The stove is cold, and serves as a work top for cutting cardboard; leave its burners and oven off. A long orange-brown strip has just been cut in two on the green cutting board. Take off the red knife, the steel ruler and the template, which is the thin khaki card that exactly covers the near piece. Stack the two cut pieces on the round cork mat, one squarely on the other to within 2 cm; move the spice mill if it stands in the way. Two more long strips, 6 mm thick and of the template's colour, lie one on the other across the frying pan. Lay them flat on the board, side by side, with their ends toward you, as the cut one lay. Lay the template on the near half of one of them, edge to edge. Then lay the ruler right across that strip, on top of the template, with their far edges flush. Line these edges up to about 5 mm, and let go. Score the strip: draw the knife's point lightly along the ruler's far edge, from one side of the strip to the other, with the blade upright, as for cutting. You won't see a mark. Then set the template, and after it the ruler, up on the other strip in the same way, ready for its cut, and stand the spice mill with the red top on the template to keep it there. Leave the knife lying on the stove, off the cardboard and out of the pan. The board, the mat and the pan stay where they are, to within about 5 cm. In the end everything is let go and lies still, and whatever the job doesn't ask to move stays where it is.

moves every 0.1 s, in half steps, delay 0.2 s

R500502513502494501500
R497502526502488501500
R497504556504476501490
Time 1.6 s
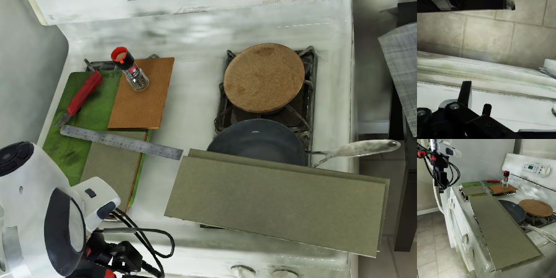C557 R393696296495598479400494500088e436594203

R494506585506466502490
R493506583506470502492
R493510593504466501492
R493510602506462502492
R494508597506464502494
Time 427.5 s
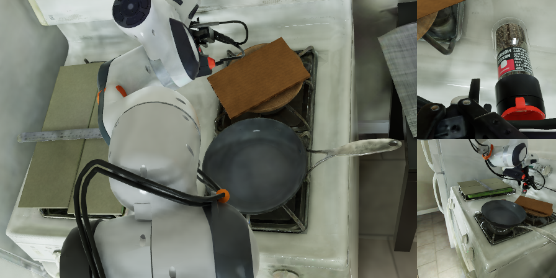C557 R426704429499587549400499500073e444626283

R503504512504498498460
R503502510503500500460
R501500506500500500460
R502498501500500500460
R498498499499500502460
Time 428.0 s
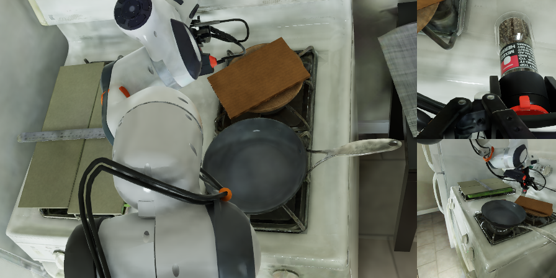C557 R426705431500586551400501499042e444627284

R498498496499500502460
R498498496499500502460
hold
hold
hold
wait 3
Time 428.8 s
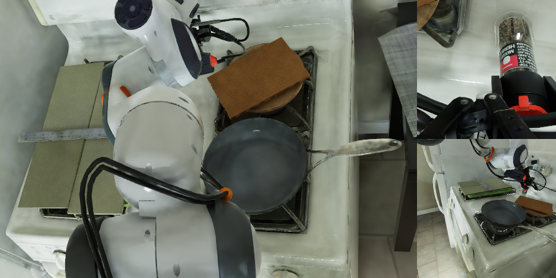C557 R426705431500586551400501499041e444628284

hold
hold
hold
hold
hold
hold
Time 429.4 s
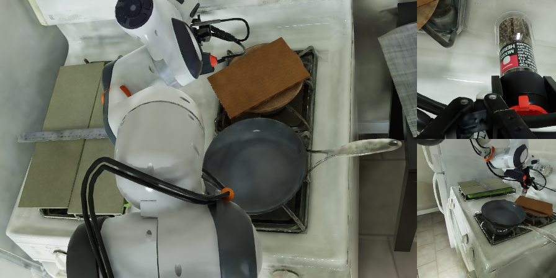C557 R426704431500586551400500499041e444627284

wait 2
R501484498
R501468498
R501428498
R501390498
R495366493
R489356489
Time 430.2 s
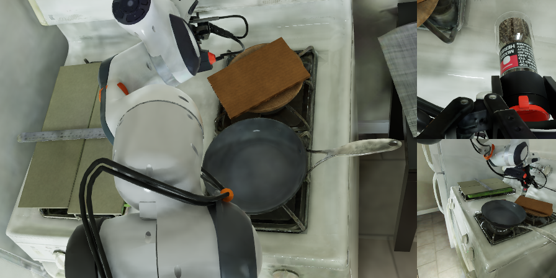C557 R426698431500586550400500500041e444626282

R468388472500494497490
R450422460500492497490
R450458460498492499490
R443486450498492499490
R439498442498492499490
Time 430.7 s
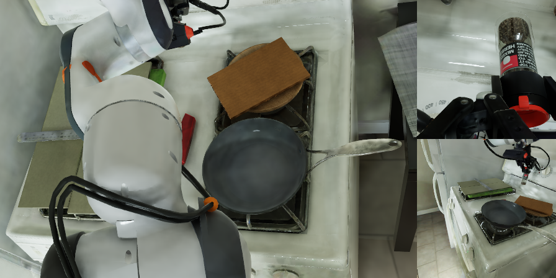C557 R420677428499586551400500498041e442619277

R432502434500492500490
R448498449
R447494448504496501490
R445494447
R435494441504496501490
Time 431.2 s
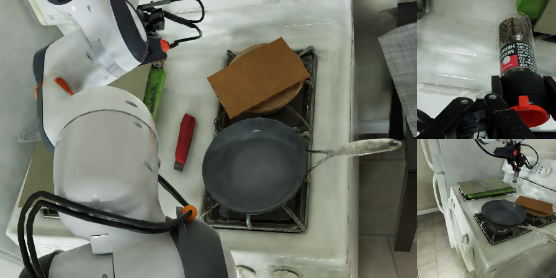C557 R408678418497587549400500493041e440613271

R449494452
R447494451504496501490
R446494449506496502490
R436494442506496502490
R449494455506498502490
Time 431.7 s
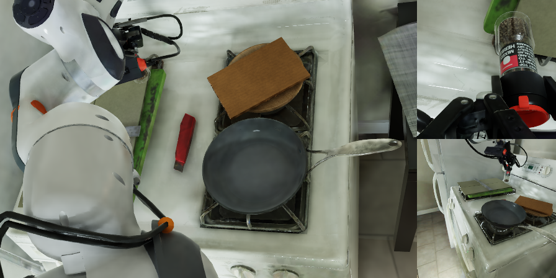C557 R397678409495588548401501489041e437609265

R447492451506498502490
R446492449506498502490
R437492445506496502490
R451492456506498502490
R448492453506498502490
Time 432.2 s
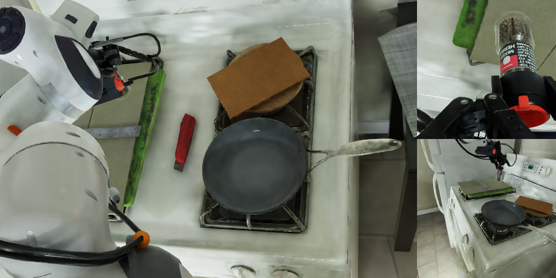C557 R385678400493588548401500486041e434605260

R446492452506496502490
R435492446506496502490
R451492459506496502490
R448492456507496501490
R446492455507496501490
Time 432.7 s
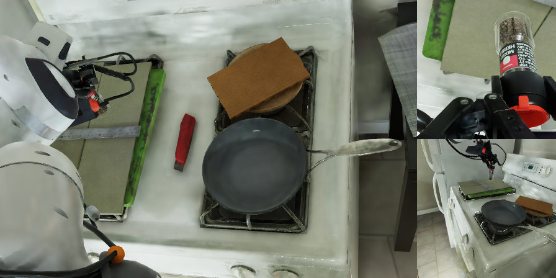C557 R373678390492588547402500482041e431602255

R436492449506496502490
R451492462507498501490
R450490460507498501490
R447490458507496501490
R438492453507496501490
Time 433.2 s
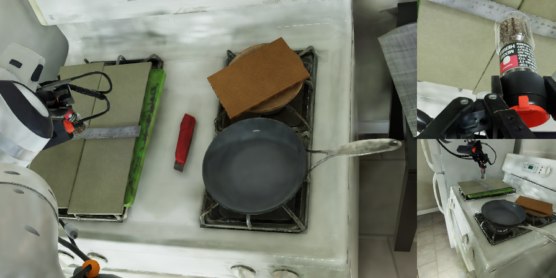C557 R361678380490588546402500479041e429600250

R452492464509496502490
R449492462509496502490
R447494461507496501490
R442494457507496501490
R444506458507496501490
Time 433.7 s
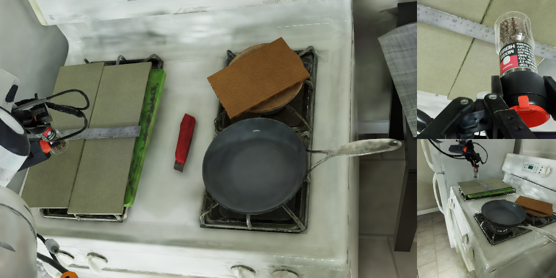C557 R350678371488588546403500475041e426600248

R453514466507496501490
R471514479507498501490
R485520493509500502490
R495522503508500503490
R497520508508500503490
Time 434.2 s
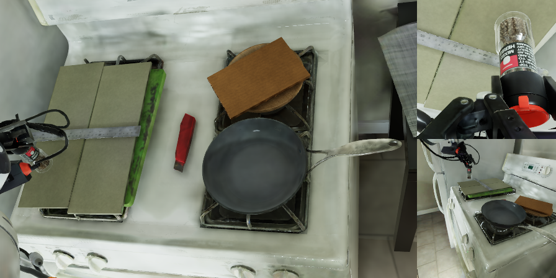C557 R342681365488588546404501473041e425599246

R497520510508500503490
R496518515508500503490
R496516515506500505490
R496516515505500504490
R496516515505500504490
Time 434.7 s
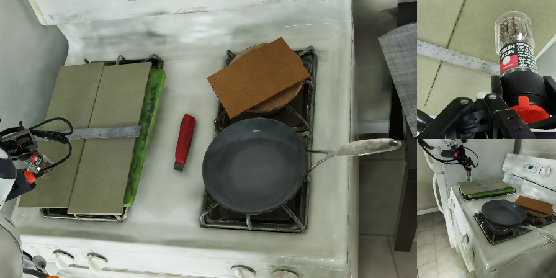C557 R342686364488588547404501473041e425599247

R495512516506500505490
R495510516506500505490
R495508516508500503490
R494506513508500503490
R494502513506500505490
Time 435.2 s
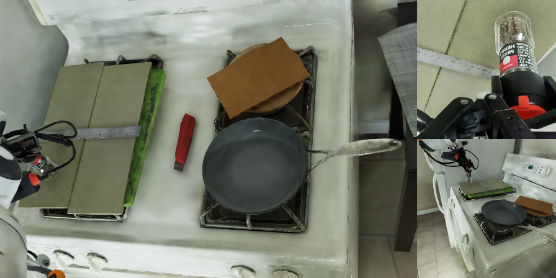C557 R343688364488588547404501474041e425600248

R493500512505500504525
R494498513505498504525
R494498513505498504525
R496500512505500504519
R497504508503500502510
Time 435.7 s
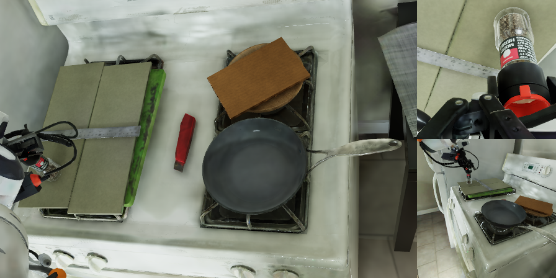C557 R342688365487587548404500473057e425600248

R496506502
R497506500
hold
hold
hold
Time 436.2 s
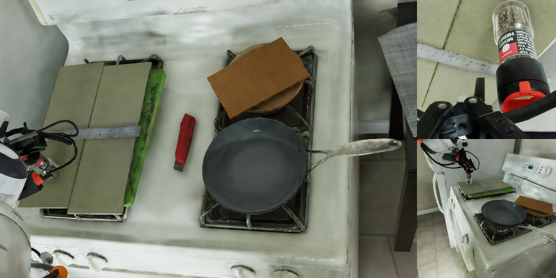C557 R342689366486586549404500473067e425600248

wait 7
R503488492
R506478487
R509450469
R514426453
R523408426
R532402405497498495500
R540416391496498492500
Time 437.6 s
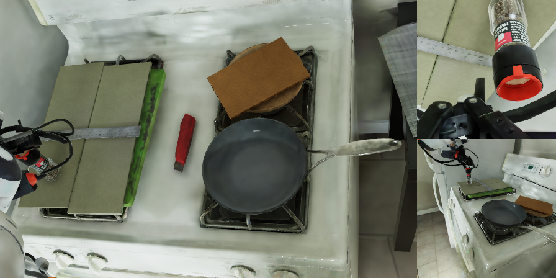C557 R341680363484585550403497474067e425598242

R545430385496498492500
R540458407496498492500
R533480429496498492500
R524494447495496493500
R517502460492496494500
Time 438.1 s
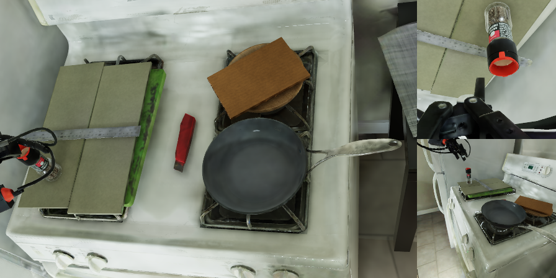C557 R346666349485584552403498475067e426594224

R512504469492496494500
R510504475494496495500
R506506479492496497500
R503506480492496497500
R502506481492494497500
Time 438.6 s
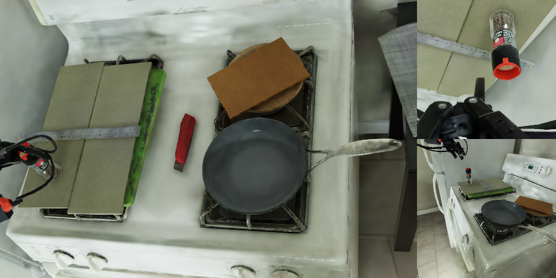C557 R347665346486584552403499475067e426594218

R504504482492494497500
R502504484495496496500
R503500490
R501500493
hold
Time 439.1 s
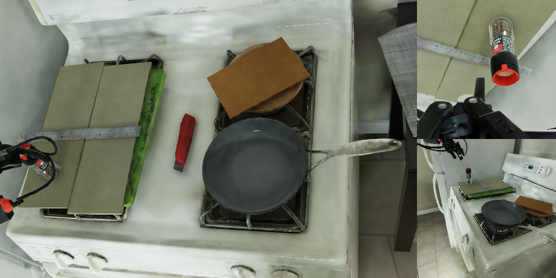C557 R348666344486586549404500473067e426594217

hold
hold
hold
hold
hold
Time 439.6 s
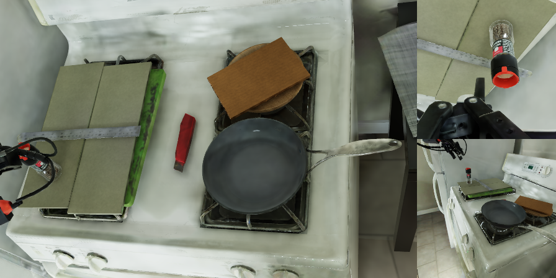C557 R348666344487586549404500473067e426594217

hold
hold
hold
hold
hold
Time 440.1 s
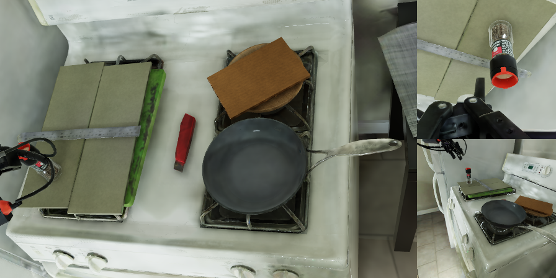C557 R348666343487586549404501473067e426594217

hold
hold
hold
hold
hold
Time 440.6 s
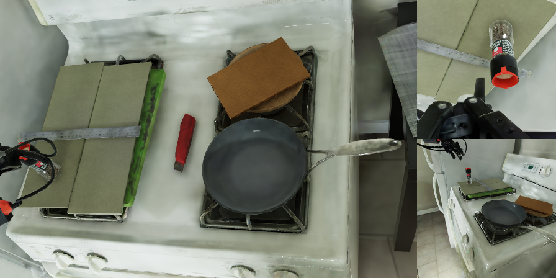C557 R348666344487586549404501473067e426594217

done
